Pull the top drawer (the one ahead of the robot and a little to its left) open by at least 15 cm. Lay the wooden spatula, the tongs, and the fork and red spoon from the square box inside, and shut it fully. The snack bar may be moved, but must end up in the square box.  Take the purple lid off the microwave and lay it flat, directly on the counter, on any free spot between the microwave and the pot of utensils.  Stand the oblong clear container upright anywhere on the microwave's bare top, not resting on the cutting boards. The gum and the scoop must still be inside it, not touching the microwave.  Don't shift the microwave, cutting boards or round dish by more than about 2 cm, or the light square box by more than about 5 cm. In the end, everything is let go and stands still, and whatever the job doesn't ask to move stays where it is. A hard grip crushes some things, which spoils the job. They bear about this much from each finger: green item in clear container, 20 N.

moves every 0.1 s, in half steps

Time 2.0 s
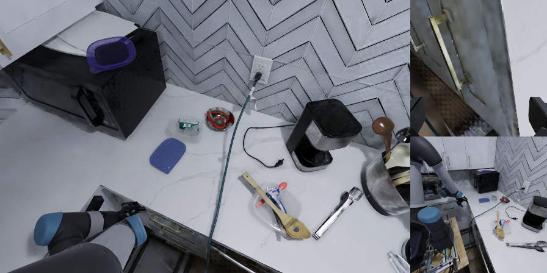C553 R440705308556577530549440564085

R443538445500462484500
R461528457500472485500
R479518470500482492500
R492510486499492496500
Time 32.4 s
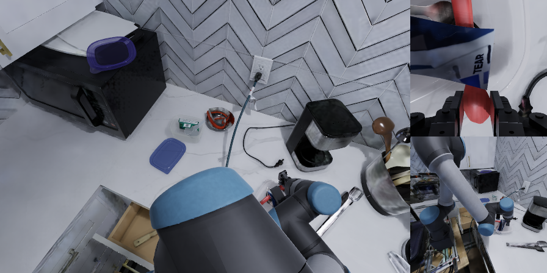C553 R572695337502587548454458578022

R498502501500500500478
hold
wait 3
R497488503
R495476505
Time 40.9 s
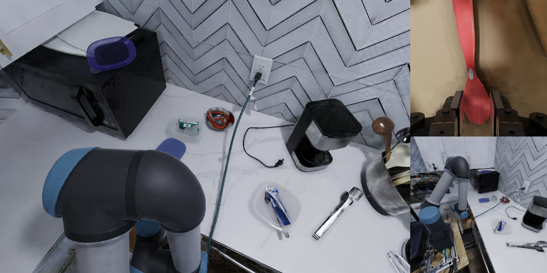C553 R456748298500600500424500435025

R501500504500500500512
R501500504500500500506
hold
hold
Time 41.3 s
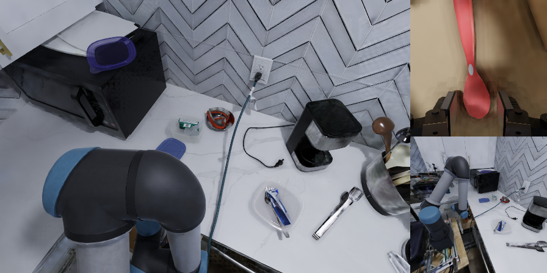C553 R456749299500600500424500435034

hold
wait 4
R494456485
R488412470
R485376467
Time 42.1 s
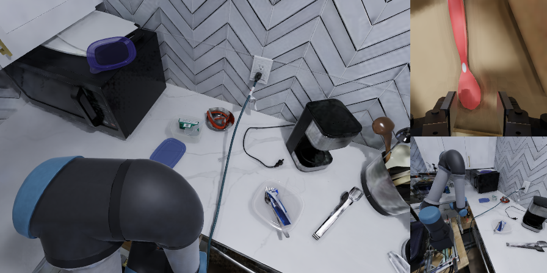C553 R455739296500600500424500435034

R487374475
R492372488
R496372493
R506372498500502500500
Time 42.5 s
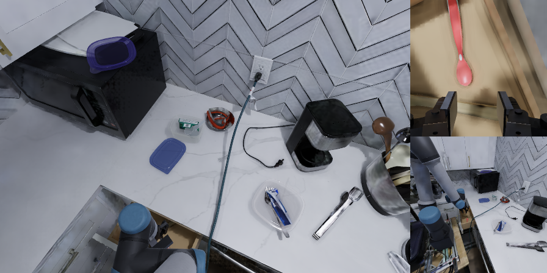C553 R454716293500600499424500435034

R515374500
R547388505497512497522
R572402507494518493522
R558444507495516495520
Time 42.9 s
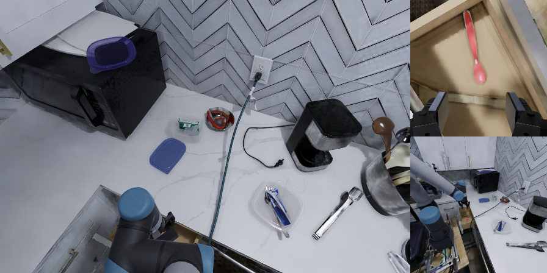C553 R462696294503600497419500441052

R524476504499506498508
hold
hold
hold
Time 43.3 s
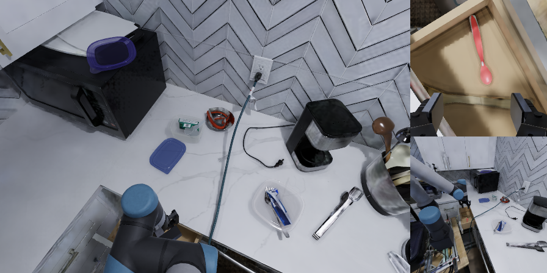C553 R464694295503600497418501442056

hold
R512498507498502499500
R545492529495510497500
R599482557492518494500
R656476577492528492500
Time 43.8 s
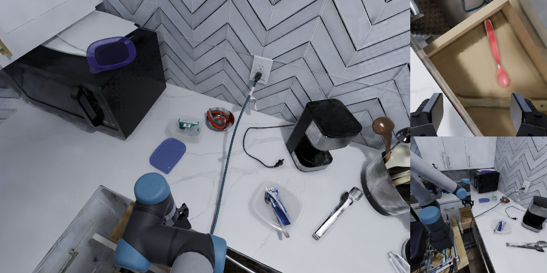C553 R475692301505600494414501449056

R707470579487532491500
R746468564485538492500
R770466537482540495500
R777470503482540497500
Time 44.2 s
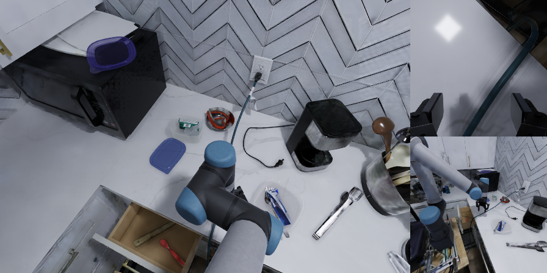C553 R519686311507598483405501470056

R763474474483536499500
R730480452485532498500
R679484448487524499500
R611490461492516500500
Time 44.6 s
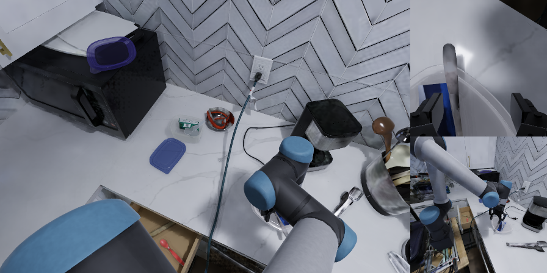C553 R558683304504596473401500488056

R549496482496506501500
R513500494
hold
hold
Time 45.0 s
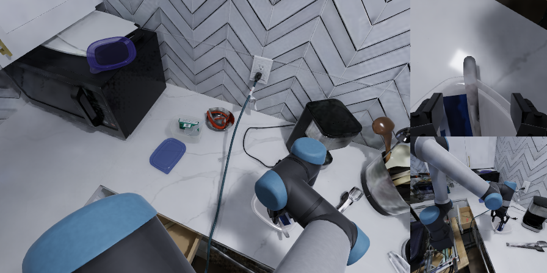C553 R562682302503596472401500490056

hold
hold
R504510493500496500485
R509520487500490500485
R512528482500486500486
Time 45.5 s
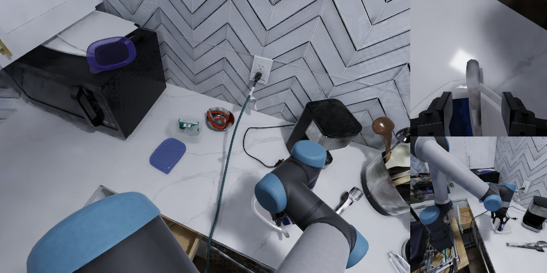C553 R563684301504596473401500486041

R507520488500490500500
R504520486500496500495
R502524485500498500495
R505530480501498502495
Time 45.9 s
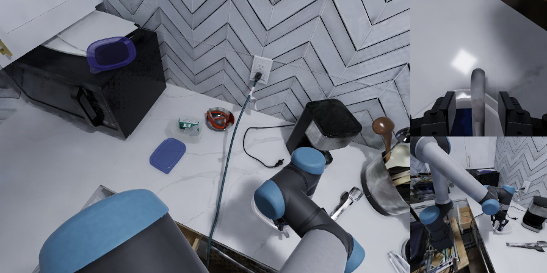C553 R564688299505596473402500483036

R503530481
R503530481500498500500
R500524485
R501518489
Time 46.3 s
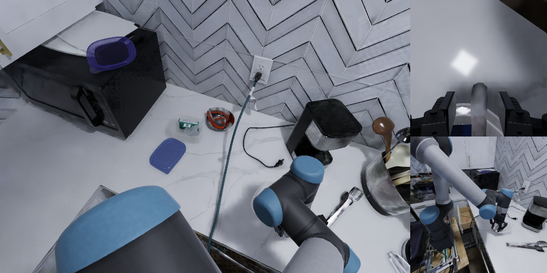C553 R565693296506596473402500481036

R500512494
R498510494
R498506494
R497504497501498502464
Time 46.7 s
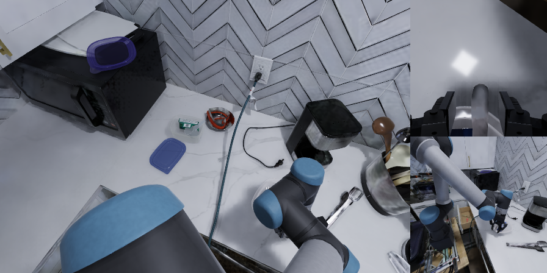C553 R566694295506596473402501481035

R497504497501498502464
R498504499501500502466
R498502499500502500481
R498502499500500500486
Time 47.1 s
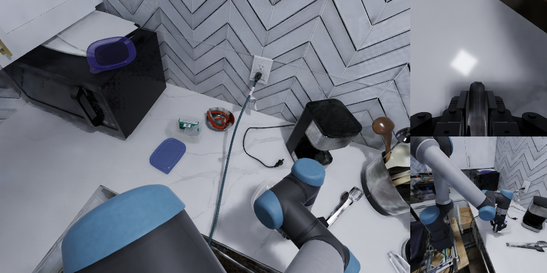C553 R566694295505596473402500481014

R496502499500500500486
R496502499498500501486
R496502499
R498502499
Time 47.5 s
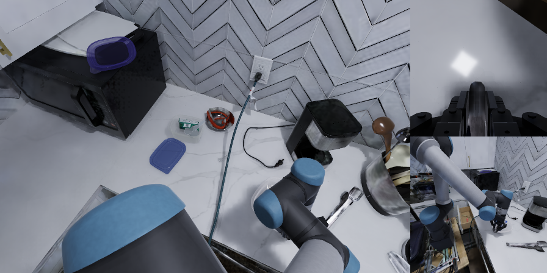C553 R566694295505596473402500481014

R496502499
R496502499
R487490485
R477478469
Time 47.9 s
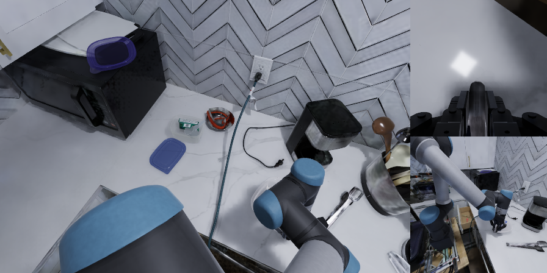C553 R565693294505596473402500481014

R467456455
R464442454
R458420454502496501490
R450408456502494501490
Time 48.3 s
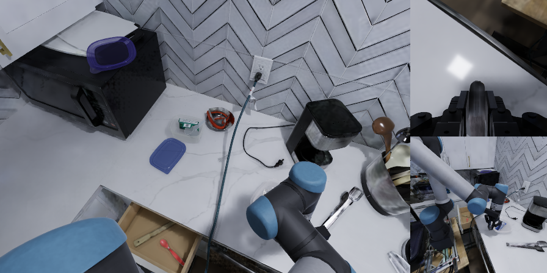C553 R558681286505596473402500480014

R430410472507482502490
R414420489509474502490
R436454501509478502490
R471480502504492501490
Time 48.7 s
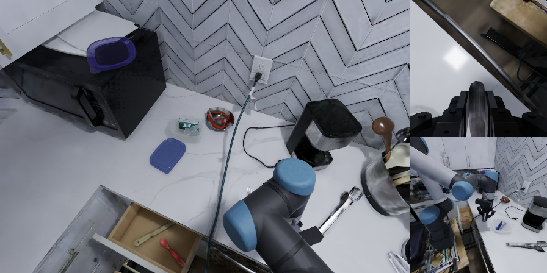C553 R547669283507597478405500468014

R496502501
hold
hold
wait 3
R488506508500496500490
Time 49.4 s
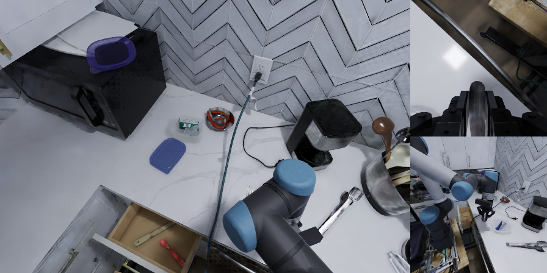C553 R546669283507597478405500469014

R457522524504488501490
R410546548507478502490
R361568562511466503490
R322582562514458506490
